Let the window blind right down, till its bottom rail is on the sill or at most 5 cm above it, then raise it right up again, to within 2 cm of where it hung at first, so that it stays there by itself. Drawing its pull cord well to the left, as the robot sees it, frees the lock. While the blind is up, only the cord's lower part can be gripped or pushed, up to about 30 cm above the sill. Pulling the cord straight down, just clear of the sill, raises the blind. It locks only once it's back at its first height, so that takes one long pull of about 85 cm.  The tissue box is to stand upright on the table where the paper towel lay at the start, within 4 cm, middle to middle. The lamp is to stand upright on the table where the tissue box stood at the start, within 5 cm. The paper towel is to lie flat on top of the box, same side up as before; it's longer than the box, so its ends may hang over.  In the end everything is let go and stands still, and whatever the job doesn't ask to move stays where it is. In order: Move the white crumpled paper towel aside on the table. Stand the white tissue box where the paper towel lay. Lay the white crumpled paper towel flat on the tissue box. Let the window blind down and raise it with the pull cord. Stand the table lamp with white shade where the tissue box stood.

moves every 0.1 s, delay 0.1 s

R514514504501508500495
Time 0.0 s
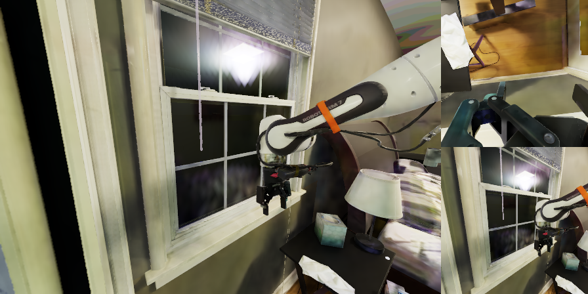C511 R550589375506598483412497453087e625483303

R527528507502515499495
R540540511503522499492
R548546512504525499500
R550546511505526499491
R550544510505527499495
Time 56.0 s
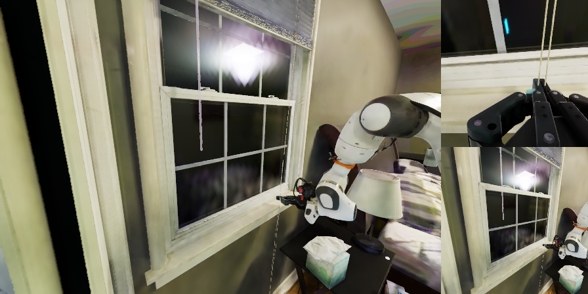C511 R581618455437523574578513562004e621499348

R468485458498499503496
R472486462
R478486467499499501496
R482486471499499501496
R486486475
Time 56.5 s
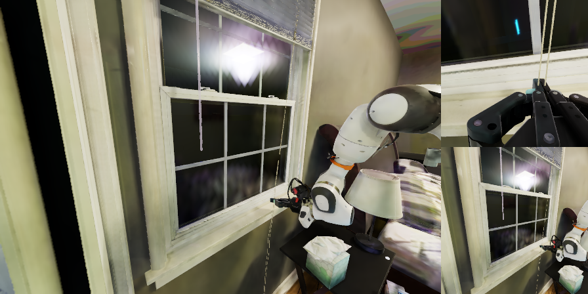C511 R570615445436523573577519561004e618496343

R489487477
R490488479
R491488480500499500496
R491489481
R491489481
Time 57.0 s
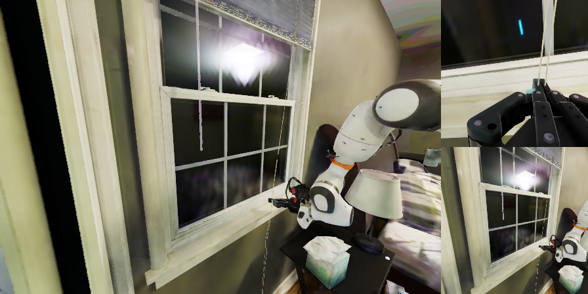C511 R566613442436523573577520561004e618494339

R492489481500499500496
R494490483
R496491484
R497492486
R497493486
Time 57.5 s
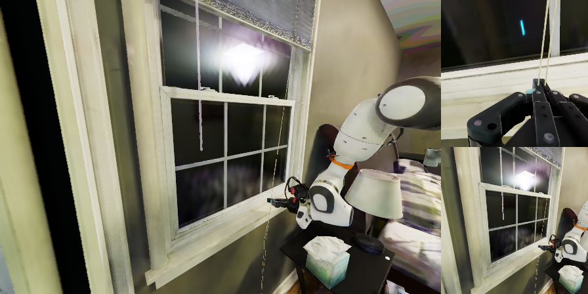C511 R565612440436523573577521561004e617493338

R497493487
R497493487
R498494488
R499494492
R501496496
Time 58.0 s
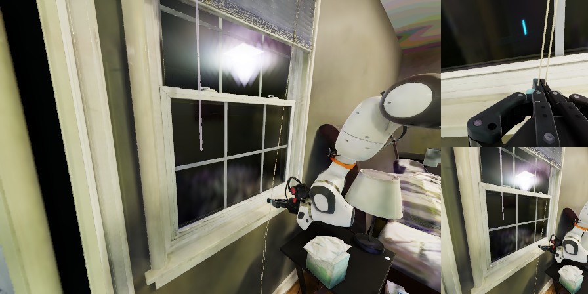C511 R564611437435524572576521561004e618492336

R502498499
R502500501
R501502502
R500502502
R500502502
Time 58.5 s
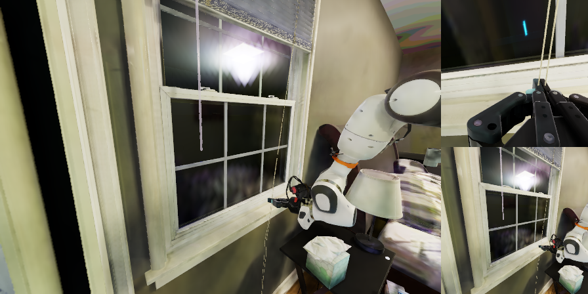C511 R564610437435523573576520561004e618491334

R499502502
R499502502
R499502501
R499502501
R499502501
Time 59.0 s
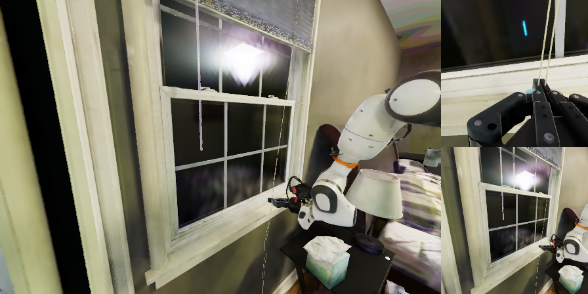C511 R564610437435523573576520561004e618491334

R500493502
R502484503
R504468504
R506453504
R509435505
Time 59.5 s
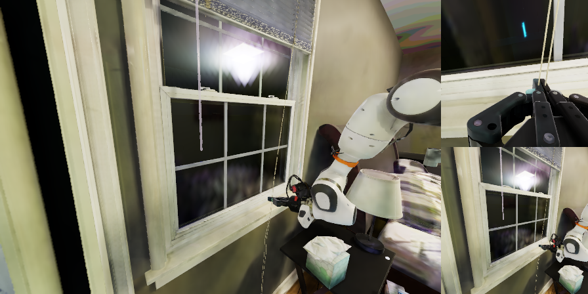C511 R565606438436523573577519561004e619490330

R512423505
R514415506500500503496
R516413505501500503496
R517415505502500504496
R518418505502500504496
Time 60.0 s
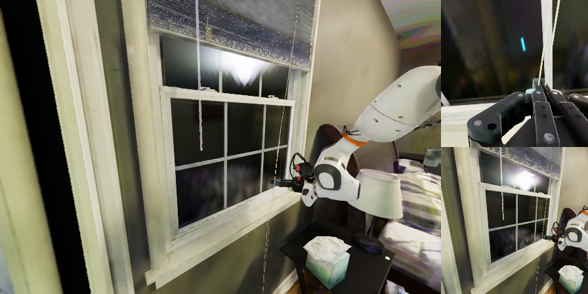C511 R568583442436522573577519561004e623485316

R518420506502501504496
R518420506502501504496
R517420506502501504496
R518420507502501504496
R518420507502501504496
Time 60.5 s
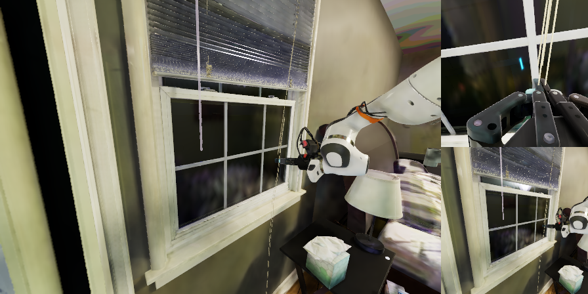C511 R574555445436516575577518562004e628483301

R518420507501501504496
R517421507501500504496
R517421507501500504496
R517421507502501505496
R516422508502501505496
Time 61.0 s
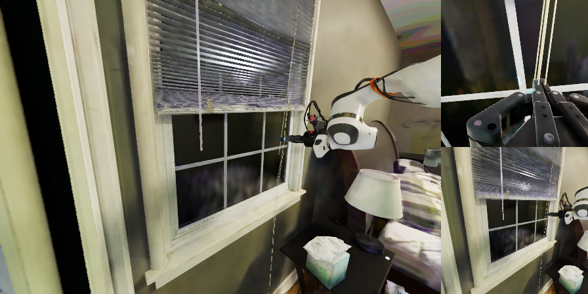C511 R579527449436512576577517562004e630483293

R516422507502501505496
R516422508501501504496
R516422508501501504496
R517421508502501504496
R517421509502501505496
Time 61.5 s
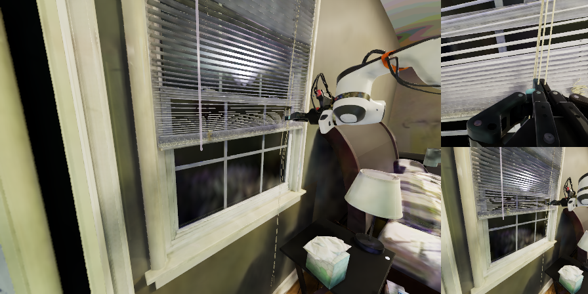C511 R585500453437507577577517562004e632483290

R518421509502501505496
R518421510502501504496
R518422512502500504496
R518422514502500503496
R518423516502500503496
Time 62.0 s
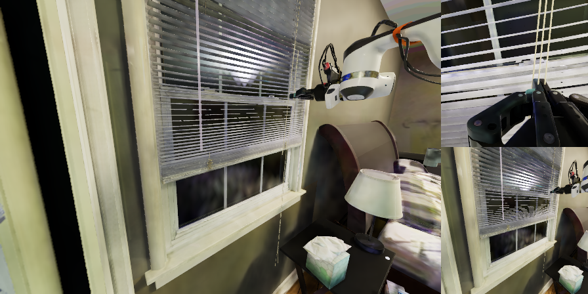C511 R590472455438501578577516561004e632483291

R517423516501500503496
R517423516502500503496
R518422516502499503496
R519421516502499503496
R520420516
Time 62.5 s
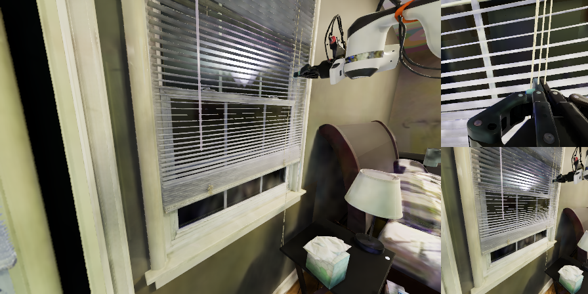C511 R595443460438496579578515561004e631483300

R520419516502499502496
R518422515
R517426515502500501496
R515435514
R514443512501500500496
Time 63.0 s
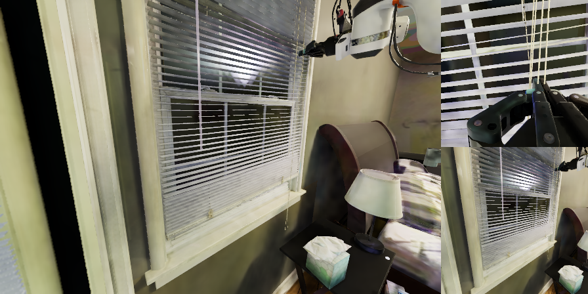C511 R600420463438493578577513562004e629484311

R512455510
R511464507
R508475505
R507483502
R505489500
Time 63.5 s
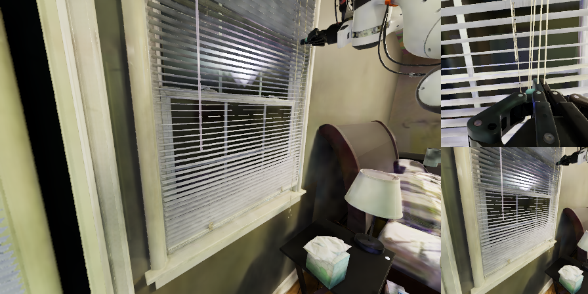C511 R603407467438491578577511563004e629486324

R505493498
R505495497497500499496
R506497497497500499496
R505497497
R503498499
